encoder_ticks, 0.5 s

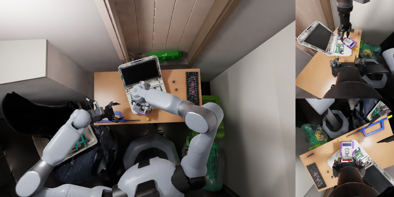R joints -107 -75 65 99 41 3 -58, 439 -112 111, -1 -4 -100, 62 78 -4, 59. L joints 129 36 -85 -106 -67 20 41, 425 49 127, -1 -65 -76, -100 -3 4, 86. Camera 284 -81 1363, 13 -4 -99, -31 -95 0
826,1198,2784,3179,2515,2083,1384,59,3513,2455,1076,844,1289,2279,2514,86

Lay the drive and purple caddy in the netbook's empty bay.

791,1255,2825,3179,2204,2388,1432,19,3513,2453,1078,845,1290,2279,2516,86
